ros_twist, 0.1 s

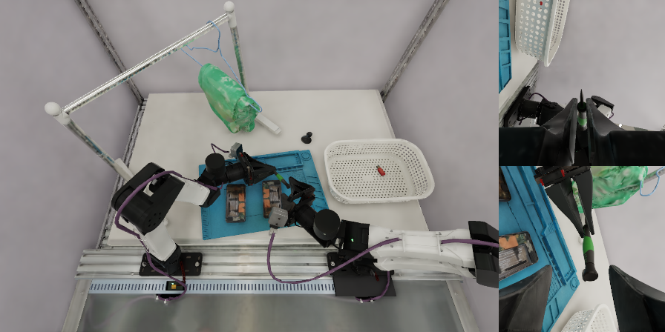R 191 -70 174, 76 63 -17, 42 -28 86, 64. L 269 -25 158, 36 -93 -7, 28 4 96, 10. Camera -111 27 851, 49 2 -87, 0 -100 -2

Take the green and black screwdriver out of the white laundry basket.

right_twist: {linear: {x: 0.004, y: 0.072, z: -0.008}, angular: {x: 1.01, y: 0.74, z: -0.02}}
right_gripper: {position: 0.064}
left_twist: {linear: {x: -0.010, y: 0.002, z: -0.001}, angular: {x: 0.01, y: 0.01, z: 0.07}}
left_gripper: {position: 0.000}
